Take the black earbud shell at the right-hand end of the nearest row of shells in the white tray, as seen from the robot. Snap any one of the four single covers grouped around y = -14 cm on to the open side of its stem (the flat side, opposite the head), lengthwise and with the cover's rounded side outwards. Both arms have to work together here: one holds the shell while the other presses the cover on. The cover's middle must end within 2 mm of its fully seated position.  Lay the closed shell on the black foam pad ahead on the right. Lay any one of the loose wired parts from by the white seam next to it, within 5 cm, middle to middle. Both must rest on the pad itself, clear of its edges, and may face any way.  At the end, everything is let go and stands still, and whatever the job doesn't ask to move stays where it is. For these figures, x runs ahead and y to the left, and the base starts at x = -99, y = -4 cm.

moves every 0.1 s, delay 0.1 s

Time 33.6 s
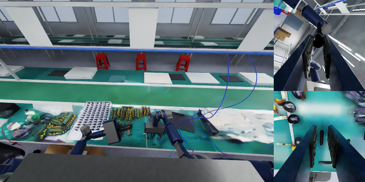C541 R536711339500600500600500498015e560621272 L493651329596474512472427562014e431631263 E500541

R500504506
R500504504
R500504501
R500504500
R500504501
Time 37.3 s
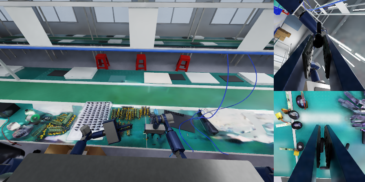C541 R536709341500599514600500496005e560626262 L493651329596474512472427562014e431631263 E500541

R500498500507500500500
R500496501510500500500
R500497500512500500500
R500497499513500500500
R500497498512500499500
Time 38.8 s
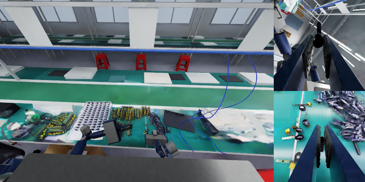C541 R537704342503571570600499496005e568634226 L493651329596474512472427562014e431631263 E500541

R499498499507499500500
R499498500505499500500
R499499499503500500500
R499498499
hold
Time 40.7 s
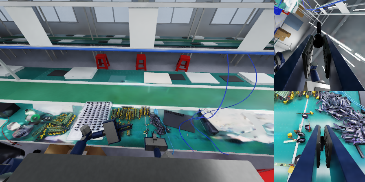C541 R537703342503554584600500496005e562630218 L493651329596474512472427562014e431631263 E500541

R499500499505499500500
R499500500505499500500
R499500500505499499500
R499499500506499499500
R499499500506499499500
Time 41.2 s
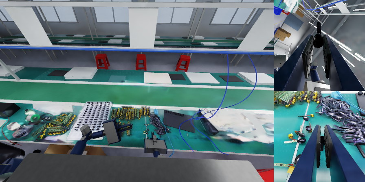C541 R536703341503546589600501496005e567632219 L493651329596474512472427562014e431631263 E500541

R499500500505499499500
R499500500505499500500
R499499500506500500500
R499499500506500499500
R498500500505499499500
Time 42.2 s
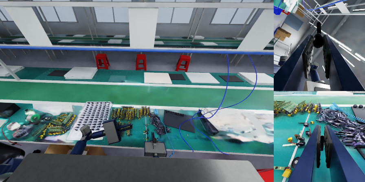C541 R537703341504528596600500496005e575636231 L493651329596474512472427562014e431631263 E500541

R498500500506500500500
R498500500506499500500
R498500500505499500500
R497500500504499500500
R498500500504499500500
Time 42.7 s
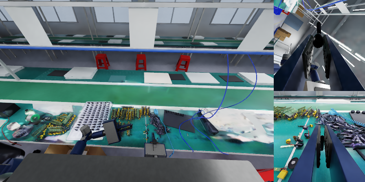C541 R537703341504518598600500496005e572635239 L493651329596474512472427562014e431631263 E500541

R497499501503499500500
R497501500
R497501499501500500500e489495511
R498501499e490496509
R497500500
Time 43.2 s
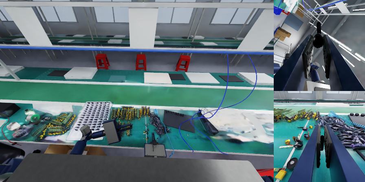C541 R537703341504514599600500496005e567632245 L493651329596474512472427562014e431631263 E500541

hold
hold
hold
hold
hold
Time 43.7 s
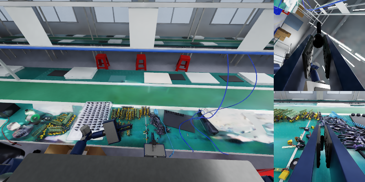C541 R536703341504514599600500496005e567632246 L493651329596474512472427562014e431631263 E500541

hold
hold
hold
R500502501
R500504500
R499504501
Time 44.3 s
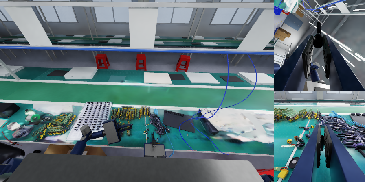C541 R536704341504514599600500496005e565632247 L493651329596474512472427562014e431631263 E500541

R499504501
R500505500
R500503500
R500503500
R500501499
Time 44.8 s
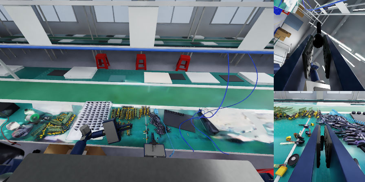C541 R536704343505514599600500495005e563630251 L493650331596474511472427562014e431631265 E500541

hold
R500501497
R500501496
R500501496
R500501496
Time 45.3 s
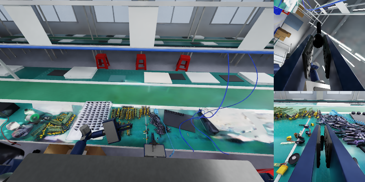C541 R536703342505514599600500495005e562630251 L493649331596474511472427562014e431631265 E500541

R500501496
R500501497
R500501498
R500501498
hold
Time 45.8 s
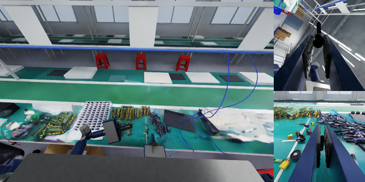C541 R536704341505514599600500495005e562630250 L493649331596474511472427562014e431631265 E500541

hold
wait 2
R500502500
R500502500
R500502500
R500503500
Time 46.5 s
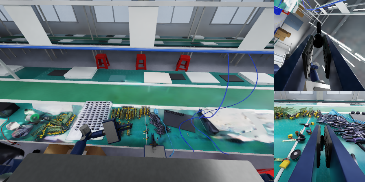C541 R536704340505514599600500495005e562630250 L493649331596474511472427562014e431631265 E500541

R500502499
hold
R500502498
R500502497
R500502496
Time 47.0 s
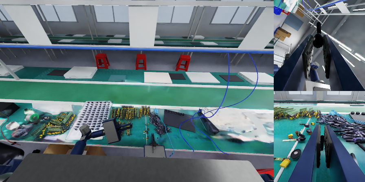C541 R536703340505513599600500495005e562630250 L493649331596474511472427562014e432631264 E500541

R499501497e497499493
R500502497e497498493
R500502497e495497496
Re495497496
Re495497496
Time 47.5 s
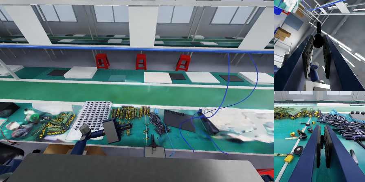C541 R536703338505513599600500495005e562630249 L493649331596474511472427562014e432631264 E500541

Re494497497
Re495497496
Re495497496
Re494497497
Re495497497
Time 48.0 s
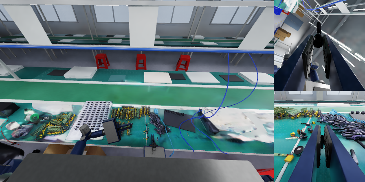C541 R536703338505513599600500495005e562630248 L493649331596474511472427562014e432631264 E500541

Re495497496
Re495497496
Re495497497
Re494497497
Re495497496
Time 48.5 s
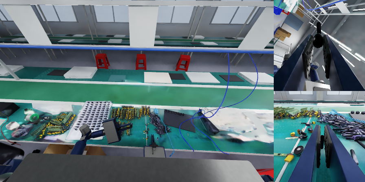C541 R536703338505513599600500495005e562630249 L493649331596474511472427562014e432631264 E500541

Re495497496
Re494497497
Re494497497
Re495497496
Re495497496
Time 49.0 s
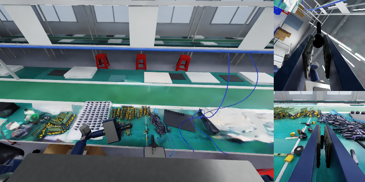C541 R536703338505513599600500495005e562630249 L493649331596474511472427562014e432631264 E500541

Re495497497
Re494497497
Re495497496
Re495497496
Re494497497
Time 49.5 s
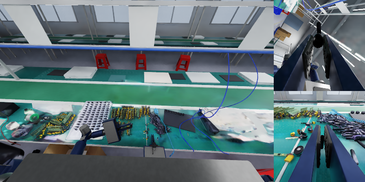C541 R536703338505513599600500495005e562630248 L493649331596474511472427562014e432631264 E500541

Re495497497
Re495497496
Re495497496
Re495497496
Re495497496
Re494497497
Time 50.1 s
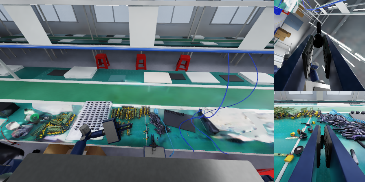C541 R536703338505513599600500495005e562630248 L493649331596474511472427562014e432631264 E500541

Re494497497
Re495497496
Re495497496
Re495497497
Re495497497
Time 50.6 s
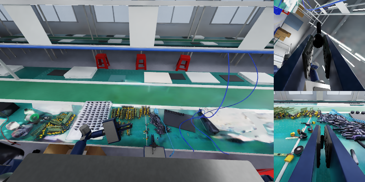C541 R536703338505513599600500495005e562630248 L493649331596474511472427562014e432631264 E500541

R500501499
R500501499500499500500
R500501498e509505492
R501501496e509506490
R500502496
R500503496
R500502497
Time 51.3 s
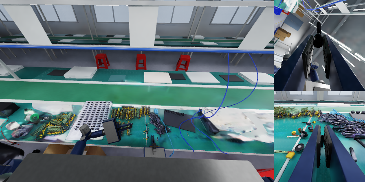C541 R535704337504513599600500496005e563631246 L493649331596474511472427562014e432631264 E500541

R500502497e501500501
R500502496
R500503496
R500503497
R500503498
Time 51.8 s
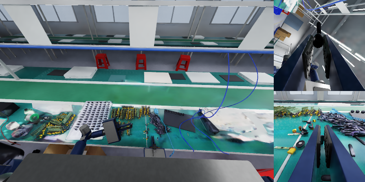C541 R535704336504513599600500496005e561631247 L493649331596474511472427562014e432631264 E500541

R500502498
R500502499
hold
hold
hold
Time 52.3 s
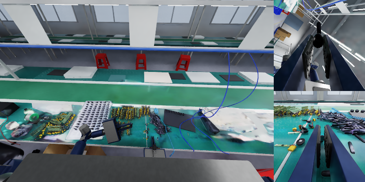C541 R535704335504513599600500496005e561631247 L493648331596474511472427562014e432631264 E500541

hold
R500501500500500500511
R500501500500500500511
hold
hold
hold
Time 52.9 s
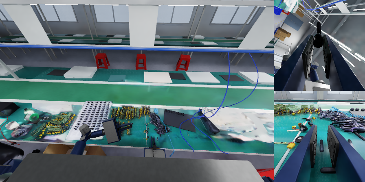C541 R536705335504514599600500496015e561630247 L493648331596474511472427562014e432631264 E500541

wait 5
R500498500
R500495500499500500500
R500491501497500500500
R500485502497500500500
R500487502493499500500e546521424 L500499502e504504497
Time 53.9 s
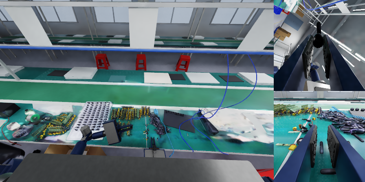C541 R536706333503516599600500497015e563631242 L494651329596473512472427563014e431631263 E500541

R500491502488499500500e549529405 L500502501e510514492
R501487499482499501500e530516406 L500509499e505513496
R501483497478498502500e496491417 L500507500
R500481500478497503500e454469436 L502503498
R500493496478498503500e401441470 L502500497
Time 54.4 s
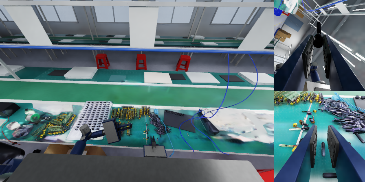C541 R535703336503541591600498497015e566631219 L493650332596474512472426562014e431631265 E500541

R504496499488501502500e427456494 L501499498e503500498
R496499497497502503500e480486501 Le502500498
Re502501499 Le501500498
Re503502499 Le501500499
Re503502499 Le501500499
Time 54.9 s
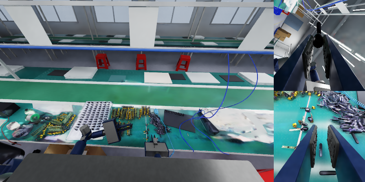C541 R536701335503554584600500497015e544618212 L493650331596474512472427562014e431631265 E500541

Re503502499 Le500500499
Re504503498 Le500500499
Re505503498 Le501500499
Re506504498 Le500500499
Re508505498 Le500500499
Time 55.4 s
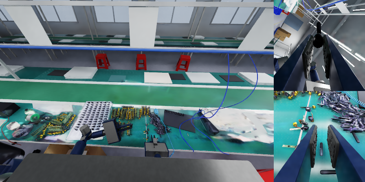C541 R536702335503554584600500497015e545619212 L493650331596474512472427562014e431631265 E500541

Re509505498 Le501500499
Re510506498 Le501500499
R504499502497501499500
R500501500491499500500
R497500499484500503500e576546505
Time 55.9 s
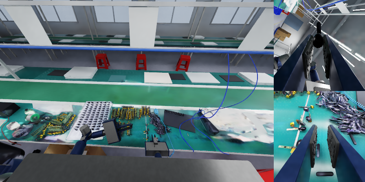C541 R538701336504554584600497498015e542617213 L493650331596474512472427563014e431631265 E500541

R500500500500500500500
R500500500500500500500 L500498501
R501504502500503501500
R502503499 L500503500
R501502498 L500503500
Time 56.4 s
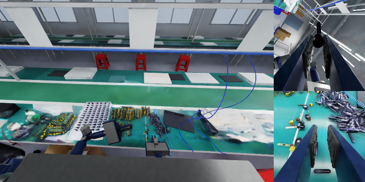C542 R540705331503557582600497498015e538615212 L495653327596474511473427563014e431632262 E500541

Re496500499 Le503505496
R501498502e492498501 Le504505496
L500502499
R501499501
R501498501
